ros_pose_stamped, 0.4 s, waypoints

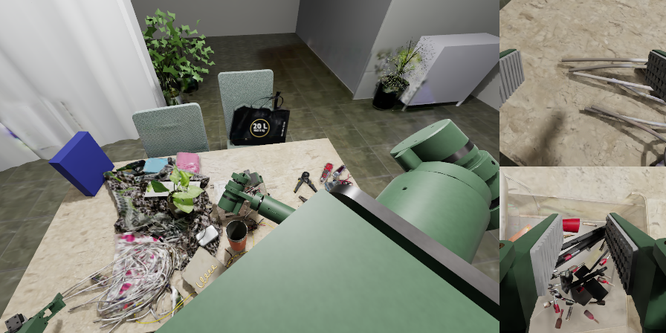R 540 -431 135, 33 -47 -82, -47 -83 28, 34. L 608 417 126, 73 0 -69, 0 -100 0, 85. Base. Head -40 49. Camera 102 -41 920, 51 -43 -75, -64 -76 0
right_pose: {position: {x: 0.5398, y: -0.4305, z: 0.1348}, orientation: {x: 0.931, y: -0.206, z: 0.224, w: 0.201}}
right_gripper: {position: 0.0336}
left_pose: {position: {x: 0.6083, y: 0.4169, z: 0.1258}, orientation: {x: -0.918, y: 0.000, z: -0.396, w: 0.001}}
left_gripper: {position: 0.0852}
base: {forward: 0.0000, left: 0.0000, turn_left: 0.000}
head: {pan: -0.697, tilt: 0.850}

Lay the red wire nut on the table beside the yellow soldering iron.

right_pose: {position: {x: 0.5466, y: -0.4208, z: 0.1311}, orientation: {x: 0.955, y: -0.230, z: 0.077, w: 0.171}}
right_gripper: {position: 0.0355}
base: {forward: -0.0001, left: 0.0000, turn_left: 0.000}
